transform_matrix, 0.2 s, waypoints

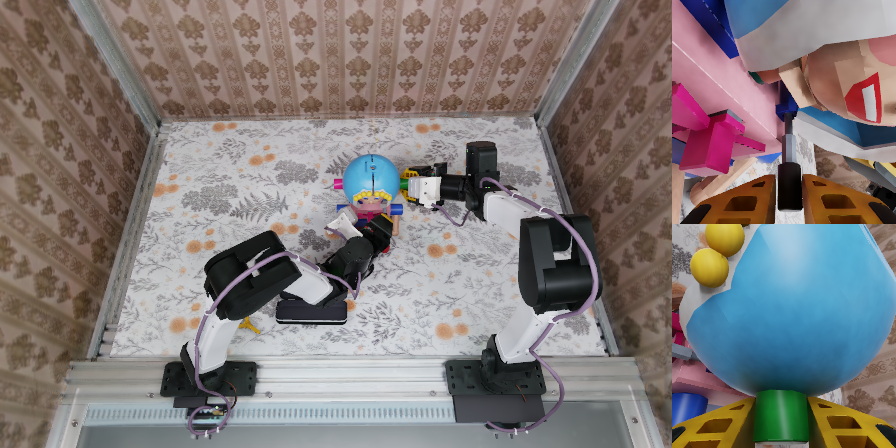R 406 -133 154, 37 86 -36, 71 -1 71, 24. L 337 -83 102, 87 -47 -18, -1 -38 93, 11. Camera -154 6 958, 49 2 -87, 0 -100 -3
right matrix: -0.605 0.706 0.368 0.406 0.515 -0.006 0.857 -0.133 0.607 0.708 -0.360 0.154; gripper: 0.024
left matrix: 0.501 -0.013 0.865 0.337 0.798 -0.378 -0.468 -0.083 0.334 0.926 -0.179 0.102; gripper: 0.011

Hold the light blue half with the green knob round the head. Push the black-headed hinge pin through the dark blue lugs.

right matrix: -0.607 0.705 0.367 0.406 0.515 -0.004 0.857 -0.133 0.606 0.709 -0.361 0.154; gripper: 0.000
left matrix: 0.501 -0.013 0.865 0.338 0.815 -0.330 -0.477 -0.083 0.292 0.944 -0.155 0.102; gripper: 0.000
